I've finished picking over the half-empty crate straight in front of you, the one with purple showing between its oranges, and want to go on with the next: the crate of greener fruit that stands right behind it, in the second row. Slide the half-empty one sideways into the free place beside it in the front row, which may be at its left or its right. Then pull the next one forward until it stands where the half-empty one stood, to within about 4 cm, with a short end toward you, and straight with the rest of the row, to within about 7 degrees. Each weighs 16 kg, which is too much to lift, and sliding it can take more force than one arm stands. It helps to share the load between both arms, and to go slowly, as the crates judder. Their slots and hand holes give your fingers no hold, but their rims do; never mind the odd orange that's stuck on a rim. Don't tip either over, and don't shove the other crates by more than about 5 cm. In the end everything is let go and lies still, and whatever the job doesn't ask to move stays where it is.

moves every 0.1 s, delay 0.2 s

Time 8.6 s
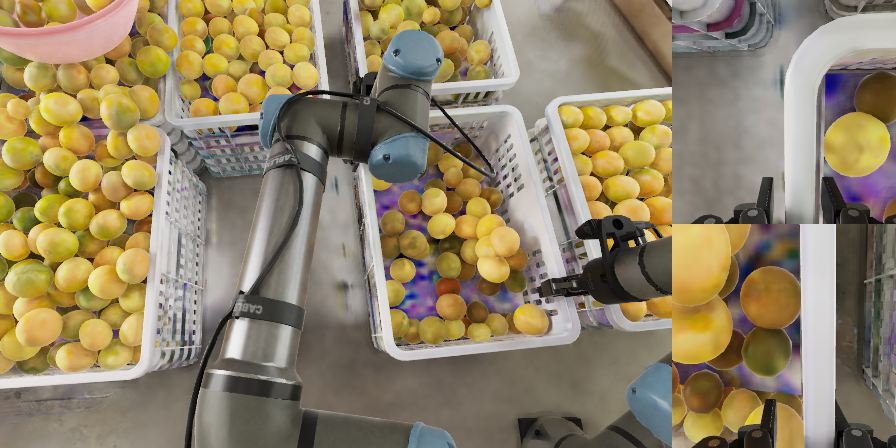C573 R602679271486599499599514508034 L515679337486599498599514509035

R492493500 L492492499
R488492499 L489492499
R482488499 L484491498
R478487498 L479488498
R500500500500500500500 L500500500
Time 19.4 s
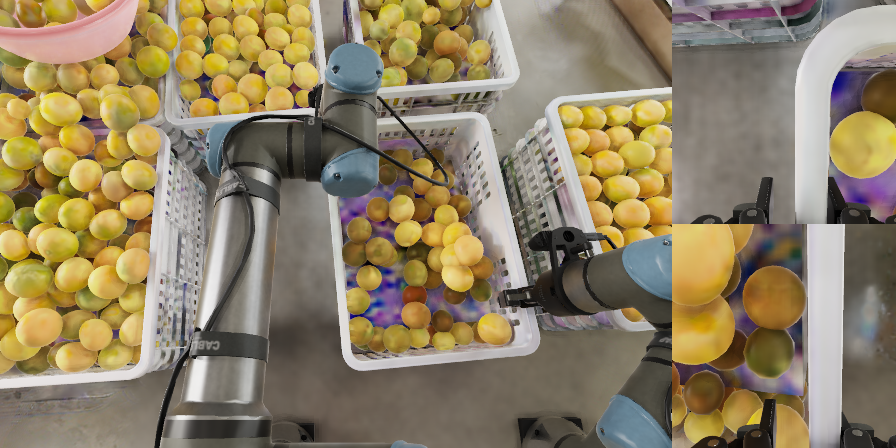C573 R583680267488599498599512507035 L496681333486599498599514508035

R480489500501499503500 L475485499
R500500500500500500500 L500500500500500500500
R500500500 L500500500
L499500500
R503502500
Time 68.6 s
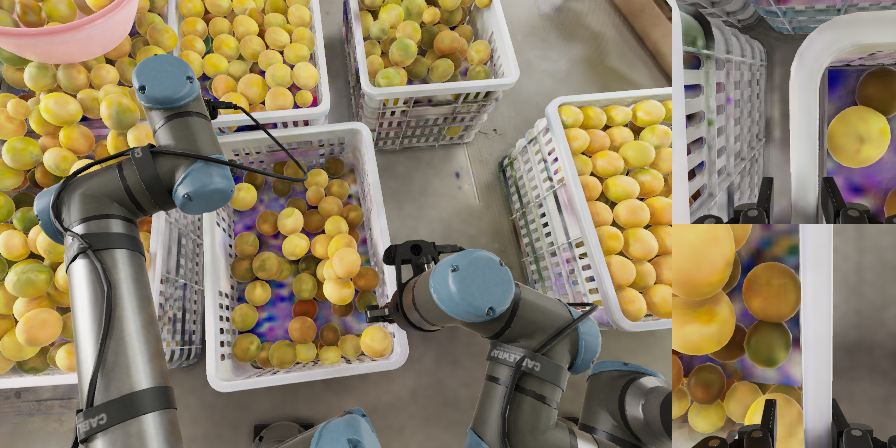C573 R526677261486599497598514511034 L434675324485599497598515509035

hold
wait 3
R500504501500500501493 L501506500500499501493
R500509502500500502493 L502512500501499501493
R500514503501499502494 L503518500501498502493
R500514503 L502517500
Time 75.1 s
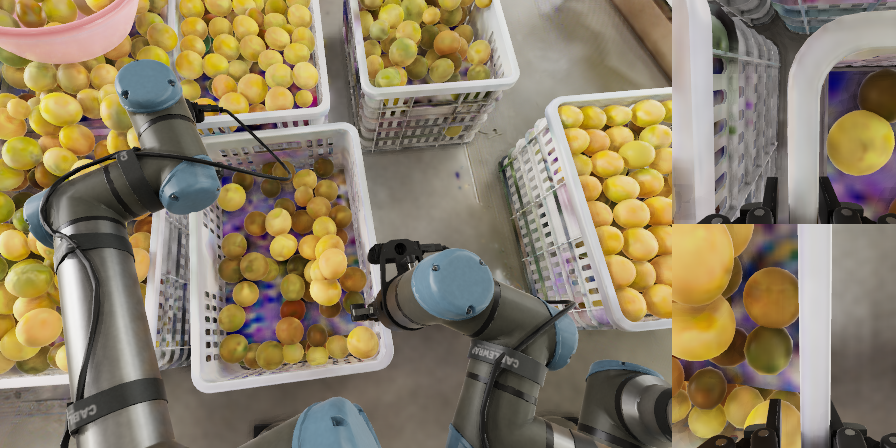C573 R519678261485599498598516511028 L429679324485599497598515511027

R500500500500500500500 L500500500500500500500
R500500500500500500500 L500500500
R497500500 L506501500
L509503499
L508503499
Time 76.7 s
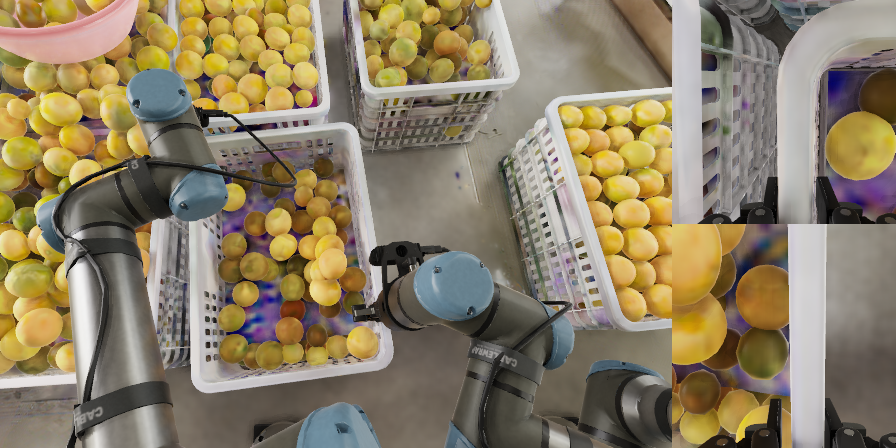C573 R519680261483599497598517512027 L429681324483599498598517512028

R492493499 L492492500
R491494499 L490493500
R488494499 L487493500
R486493499501500503500 L485491500
R486493499 L486494500
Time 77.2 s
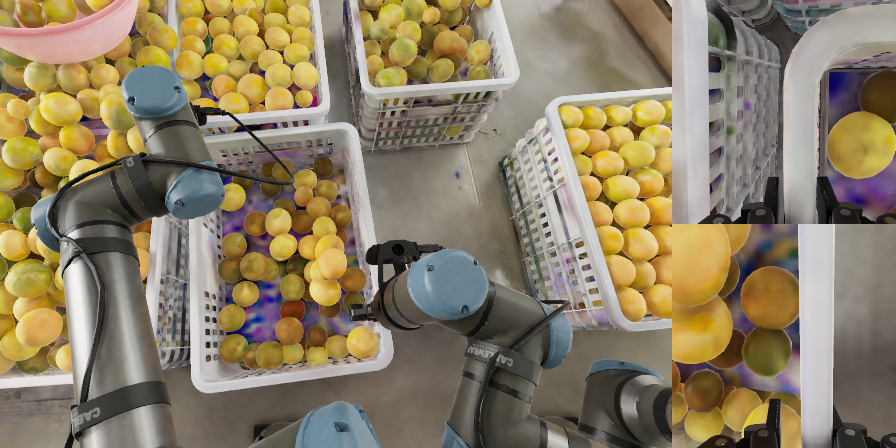C573 R518679261485599497598515511028 L428679324485599498598515511028

R488493499 L488495500
R482490499501500503500 L487495501
R484491500 L485494501
R500500500500500500500 L500500500500500500500
R500500500
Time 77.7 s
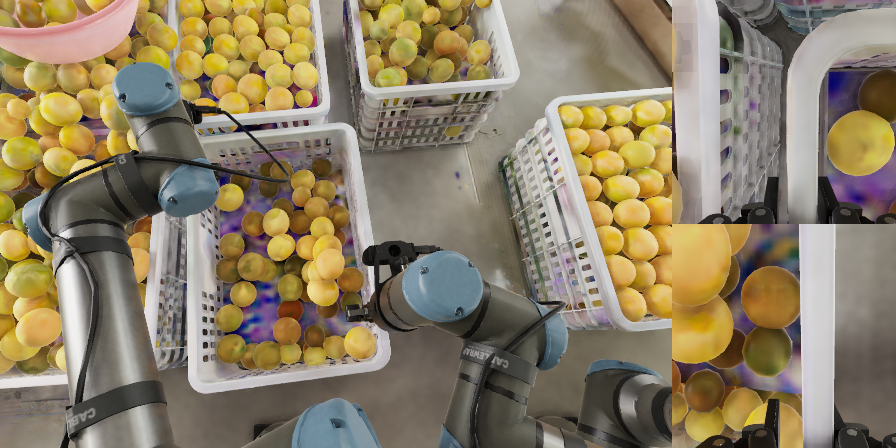C573 R517679261486599497598514511027 L427679324485599497598515511028

R505499499 L497499500
R503499500
R504500499
hold
hold
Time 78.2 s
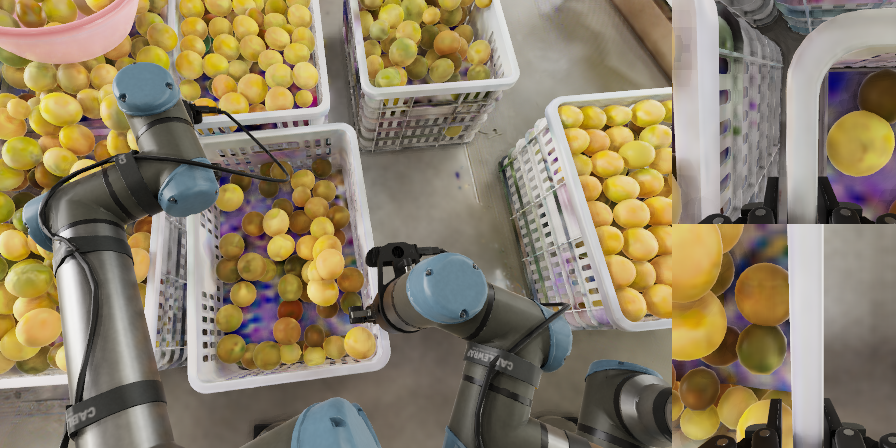C573 R518679260486599497598514511027 L427679324485599497598515511027

R500499500500500502500 L500499500
R500499500501499503500 L499498500500500502500
R498496500 L498495500
R497494499 L496493499
R494491499 L493491500
R492493499 L490491500
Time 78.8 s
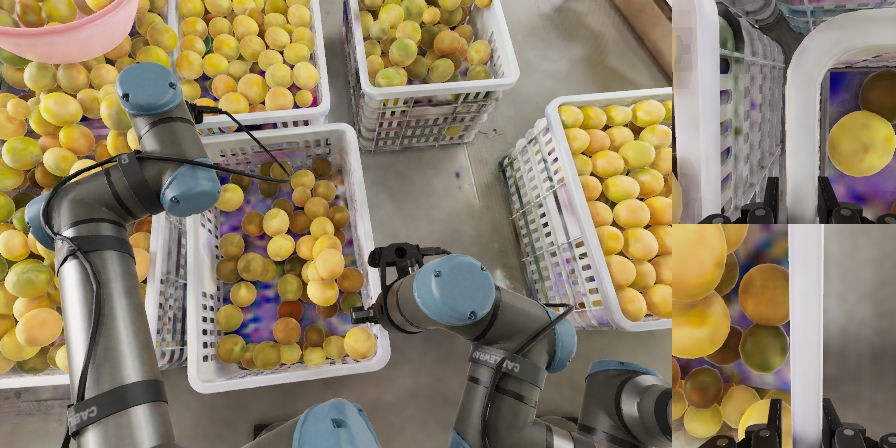C573 R518678260483599498598517512027 L427679324484599497598517511028

R492494500 L489492501
R491495500 L487490500
R500500500500500500500 L500500500500500500500
R500500500
R508502499 L505503500
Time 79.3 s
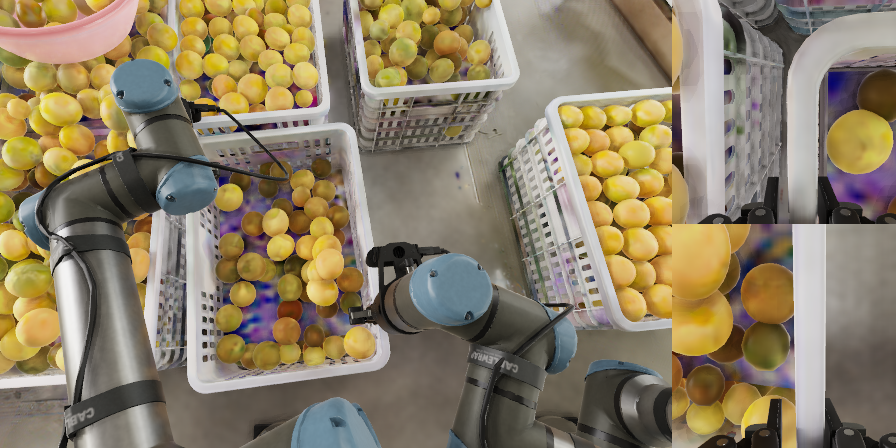C573 R517677260485599498598515511028 L427678324485599497598515510028

R510504499 L502501499
R508503500
R503502500
hold
hold
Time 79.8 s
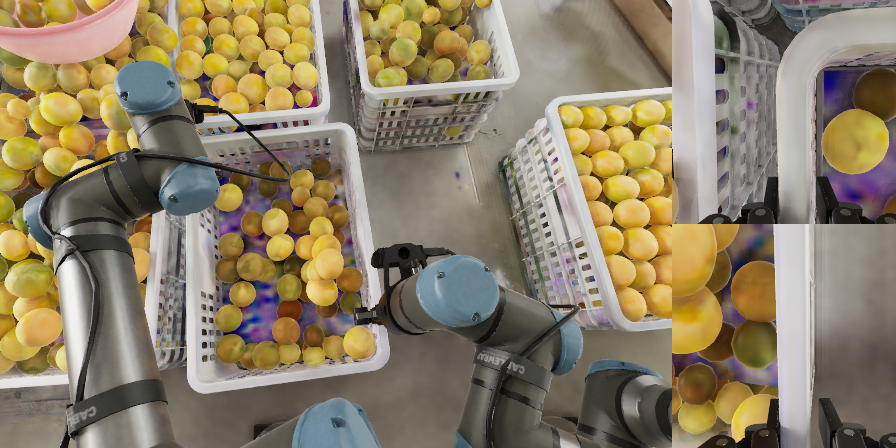C573 R520678260484599498598516511027 L428679324485599497598515510027

R497499500500500501500 L498498500501499501500
R493498499 L496496500502498502500
R493498499 L496497500501498502500
R494497499 L496497499
R496496500 L496496499
R493494499 L494495500
R492494499 L491493501
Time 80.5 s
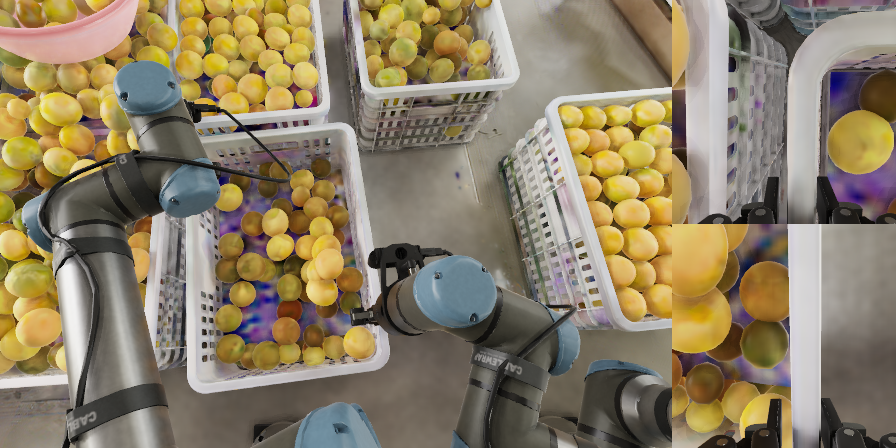C573 R518677260483599498598517511027 L427677324483599498598517512028

R492495499 L490494501
R491495499 L489495501
R490495499 L488495501
R489495499 L488496501501500502500
R489495498 L488497501
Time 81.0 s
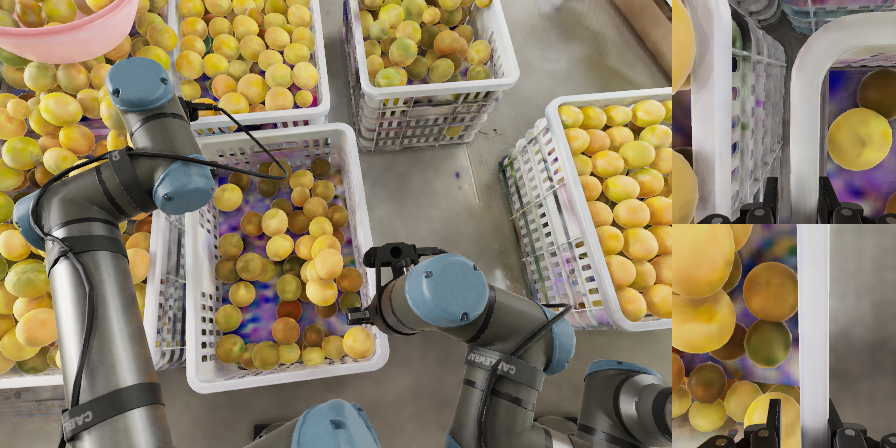C573 R517676260485599498598515511028 L426676324485599497598516511029

R487494498 L487496501
R489494498500500503500 L488497501
R486493499 L487496501
R500500500500500500500 L500500500500500500500
R500500500 L500500500
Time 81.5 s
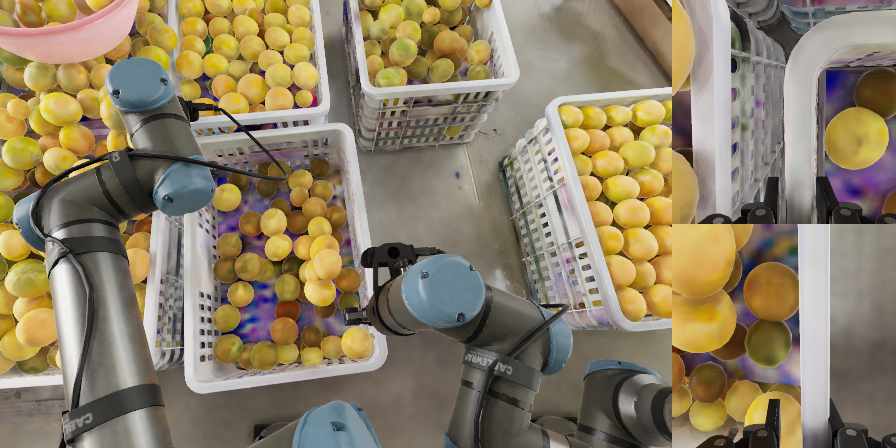C573 R517676260486599498598514511027 L426676324484599498598516511027

L506500499
R502500500 L508503499
L508503499
L503502500
hold
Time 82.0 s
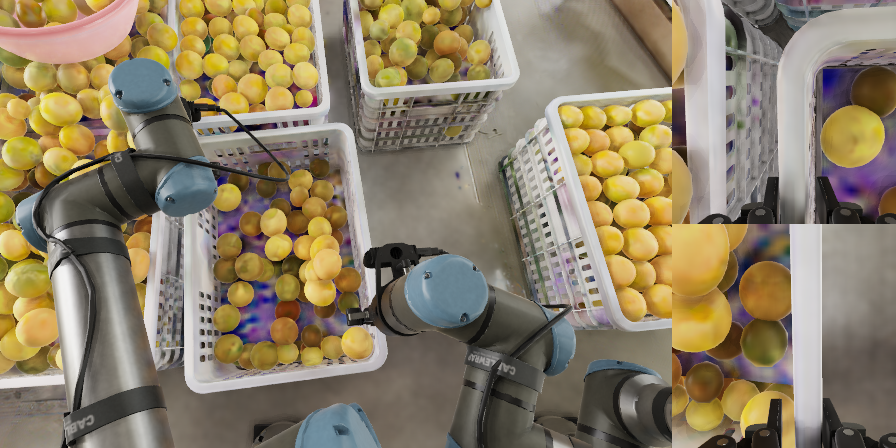C573 R517676260486599498598514511027 L428677323485599498598516510028

hold
R502500500500500500510 L500499500500500500510
R504500500500500500510 L501499500500500500510
R503489500500500500509 L501491500500500500510
R502479500 L501483500
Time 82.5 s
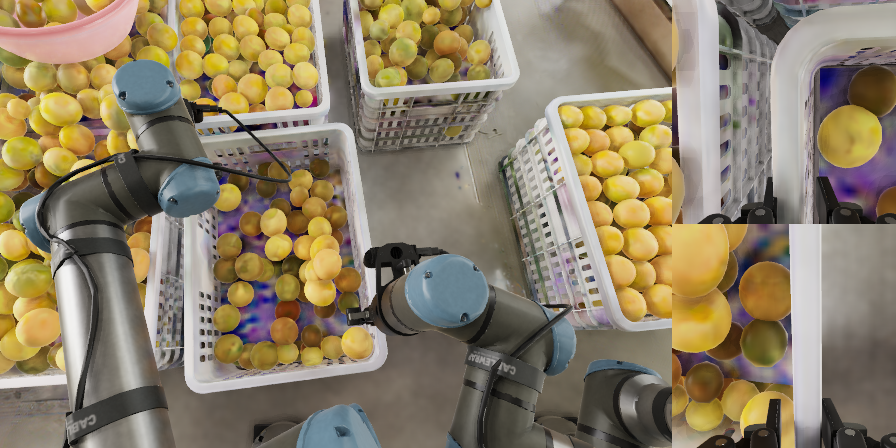C573 R518676260486599498598515511037 L428677323485599498598516510037

R500464500 L500473500
R500459500 L500469500
R508462513 L501466501
R516472527501500499500 L502466501
R527483543 L516475510501500499500
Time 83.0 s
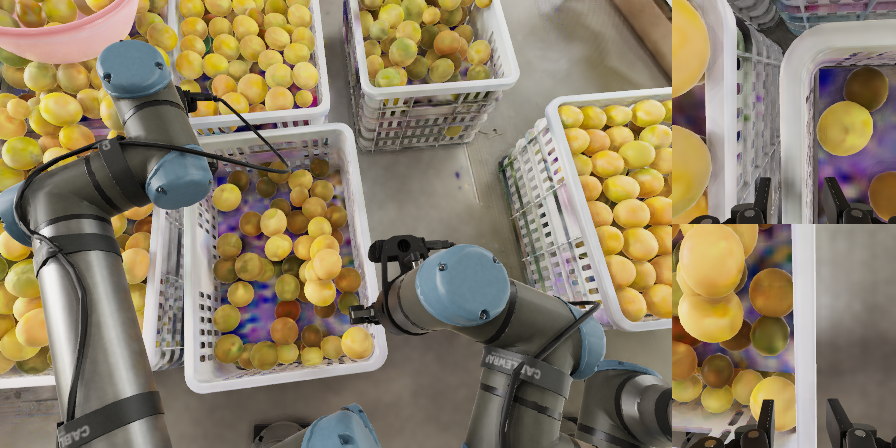C573 R518662260486599498598514511037 L429666323485599498598516510038

R530489549502500498500 L528484519502500499500
R534493554502501498500 L539492527503500498500
R533493554503501498500 L539493527
R533494555503501498500 L539494527502501498500
R533495555503500498500 L539494527502501498500
